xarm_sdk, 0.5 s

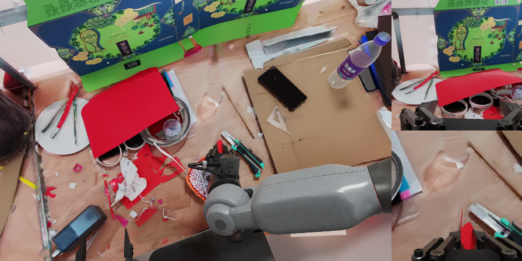R 551 -136 16, 59 -23 -77, -36 -93 0, 18. L 409 201 179, 95 -16 -28, -17 -99 1, 89. Camera 388 2 772, 29 -11 -95, -33 -94 0
right.set_servo_cartesian([551.0, -136.0, 16.2, -179.9, -39.5, -20.9])
right.set_gripper_position(174)
left.set_servo_cartesian([409.2, 200.6, 178.7, 177.3, -73.8, -7.0])
left.set_gripper_position(850)

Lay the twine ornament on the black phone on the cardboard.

right.set_servo_cartesian([549.2, -133.9, 15.3, -179.8, -39.3, -20.9])
right.set_gripper_position(0)
